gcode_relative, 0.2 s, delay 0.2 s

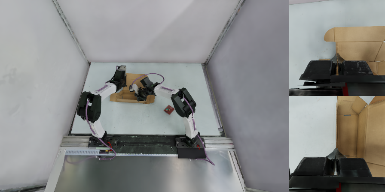R 323 68 55, -1 71 -71, 100 -4 -5, 1. L 453 192 109, 76 -1 -65, -5 -100 -4, 1. Camera -179 2 985, 50 2 -87, 1 -100 -1

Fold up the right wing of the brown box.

T1 G91 G1 X0.0 Y0.1 Z0.2 A0.0 B0.2 C-0.4 S0.0
T2 G91 G1 X0.1 Y-0.4 Z0.3 A0.0 B0.1 C0.1 S0.0
